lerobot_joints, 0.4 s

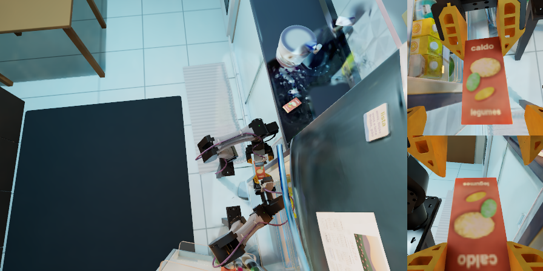R joints 27 55 20 4 -59 -33, 149 45 62, -1 97 -26, 100 3 9, 41. L joints 14 57 59 -90 40 108, 147 118 109, 18 -61 -77, -97 2 -24, 77. Camera -166 -89 1248, 4 31 -95, 99 -11 0
{"right_j1.pos": 27.2, "right_j2.pos": 55.5, "right_j3.pos": 19.9, "right_j4.pos": 4.5, "right_j5.pos": -59.4, "right_j6.pos": -33.1, "right_grip.pos": 45, "left_j1.pos": 13.7, "left_j2.pos": 56.8, "left_j3.pos": 59.0, "left_j4.pos": -89.7, "left_j5.pos": 39.7, "left_j6.pos": 108.1, "left_grip.pos": 83}

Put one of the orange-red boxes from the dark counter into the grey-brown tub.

{"right_j1.pos": 27.2, "right_j2.pos": 55.5, "right_j3.pos": 19.9, "right_j4.pos": 4.5, "right_j5.pos": -59.4, "right_j6.pos": -33.1, "right_grip.pos": 34, "left_j1.pos": 12.6, "left_j2.pos": 58.2, "left_j3.pos": 53.0, "left_j4.pos": -83.8, "left_j5.pos": 40.5, "left_j6.pos": 105.3, "left_grip.pos": 83}
